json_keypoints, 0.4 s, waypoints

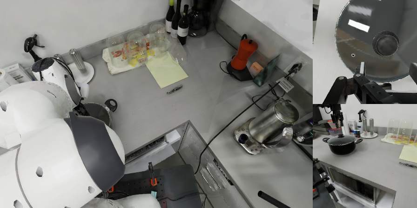R 457 170 215, 1 -1 -100, 78 62 0, 72. Camera 21 -120 971, 49 -7 -87, -15 -99 -1
{"arm": {"points": [455.5, 170.8, 335.3, 420.7, 140.9, 215.3, 492.7, 198.4, 215.4]}}

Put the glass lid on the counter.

{"arm": {"points": [450.9, 187.4, 347.3, 413.8, 159.9, 227.4, 487.3, 214.9, 227.2]}}
